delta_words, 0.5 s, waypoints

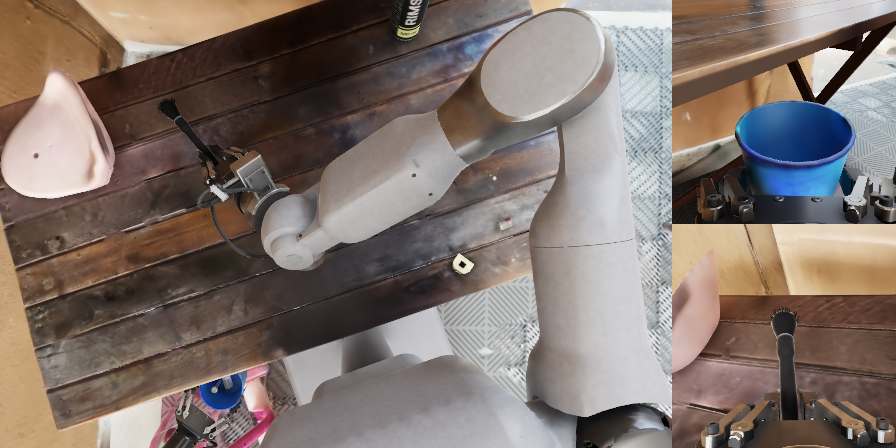R -253 755 201, -63 56 54, 74 23 63, 15. L -237 901 -234, 53 39 75, 82 0 -57, 74. Camera 800, -2 100 9, 100 2 0

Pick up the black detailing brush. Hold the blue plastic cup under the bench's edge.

R right 28 down 7 away 36 tipaway 1 cw 10 tipright 1 close 15 L right 0 tipaway 0 close 41
